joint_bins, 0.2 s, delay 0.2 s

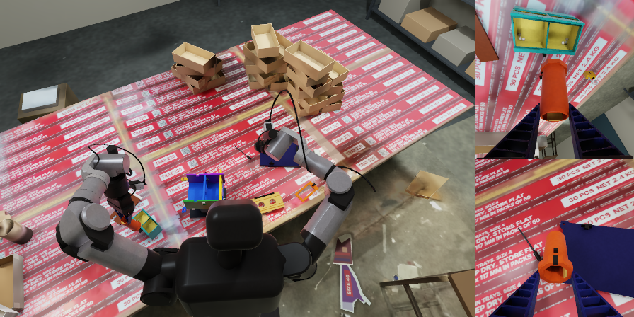R joints -102 -69 80 -89 -86 59 -41, 568 -186 136, 59 14 -79, 7 -99 -12, 44. L joints 6 145 -2 -97 141 89 125, 231 408 178, -33 3 -94, -57 -80 17, 38. Camera -200 -37 1220, 55 -1 -83, -6 -100 -3

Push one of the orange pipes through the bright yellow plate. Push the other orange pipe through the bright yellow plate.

142 121 120 104 146 109 138 0 136 125 141 144 142 131 138 0
